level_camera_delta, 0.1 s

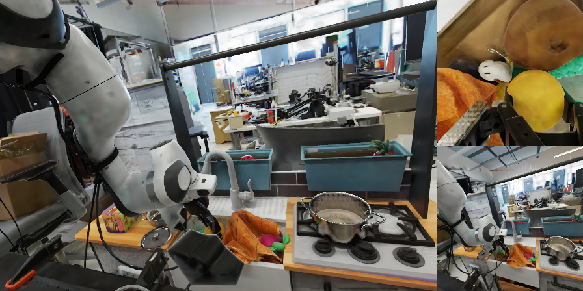R -104 466 579, 22 97 12, -52 1 86, 52. Camera 435, -6 29 95, 98 18 0

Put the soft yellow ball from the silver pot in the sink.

R498499500500500501466
